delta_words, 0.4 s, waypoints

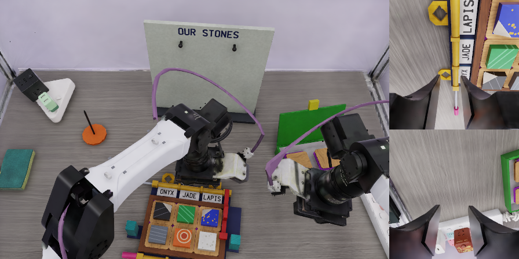R 252 685 251, -27 96 7, 14 -3 99, 39. L -6 786 370, 18 98 1, -16 4 -99, 26. Camera 861, 0 84 54, 100 -1 0

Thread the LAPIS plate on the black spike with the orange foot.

R right 1 up 7 near 8 tipnear 1 ccw 1 tipleft 1 open 1 L right 50 down 15 near 8 tipnear 2 ccw 2 open 1
